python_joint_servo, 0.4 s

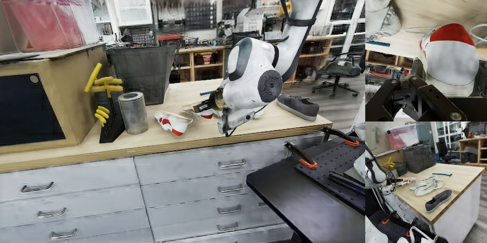R joints 14 16 24 -147 -131 125 150, 489 246 101, 89 -4 -45, -2 99 -14, 66. Camera -88 593 384, 81 -35 -47, -43 -90 -7
arm.servo_j([0.248, 0.283, 0.418, -2.557, -2.293, 2.186, 2.610])
arm.gripper.move(0.066)

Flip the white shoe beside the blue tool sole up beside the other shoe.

arm.servo_j([0.271, 0.406, 0.434, -2.548, -2.233, 2.108, 2.645])
arm.gripper.move(0.026)
